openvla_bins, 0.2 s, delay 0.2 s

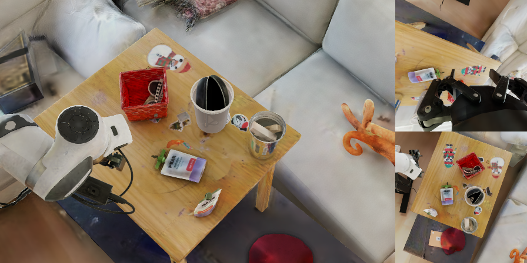R -246 64 1140, -12 23 97, -93 -38 -3, 88. Camera 1180, 0 -51 -86

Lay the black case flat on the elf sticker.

161 105 136 142 125 109 255
